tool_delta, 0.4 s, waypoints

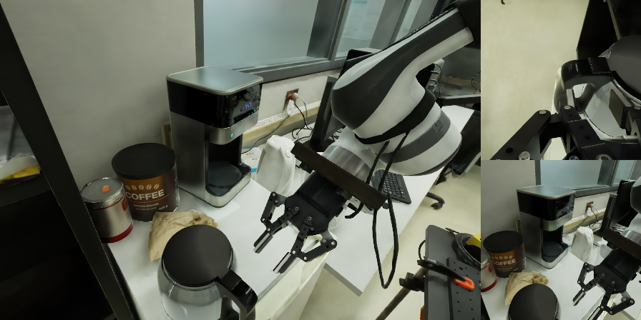R 75 345 233, -63 59 -50, -68 -12 72, 40. Camera 523, 4 55 83, 100 -8 0

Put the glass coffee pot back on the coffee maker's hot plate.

R470484516511518507505
